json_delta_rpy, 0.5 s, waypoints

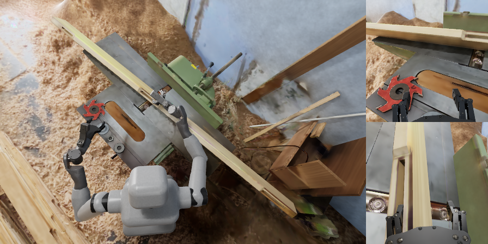R 678 -40 120, 74 43 -52, 67 -59 45, 72. L 469 326 149, 93 -27 -26, -29 -96 -1, 72. Camera 4 6 1329, 36 -17 -92, -6 -99 16

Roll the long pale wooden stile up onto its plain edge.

{"right": {"position": {"x": 16.8, "y": -10.5, "z": 0.5}, "rotation": {"roll": 8.3, "pitch": 9.0, "yaw": 1.1}}}
